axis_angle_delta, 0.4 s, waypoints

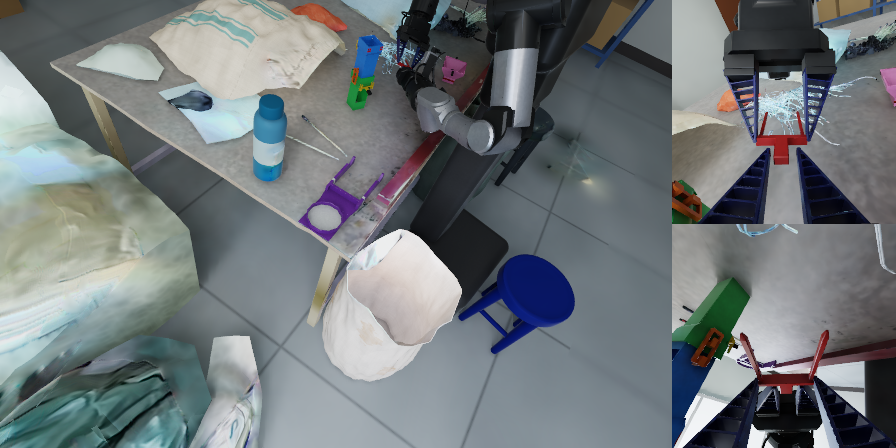R 318 17 158, -27 60 -76, -67 -68 -30, 56. L 296 38 155, 73 -67 -14, -68 -67 -29, 28. Camera -246 1158 868, 29 -51 -81, -72 -67 17

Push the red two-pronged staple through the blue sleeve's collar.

right position: 0.0 -0.1 0.0; rotation: 0.04 -0.75 0.66 0.1; gripper: 1.5
left position: 0.2 0.0 0.0; rotation: 0.25 0.28 0.93 0.3; gripper: 0.0
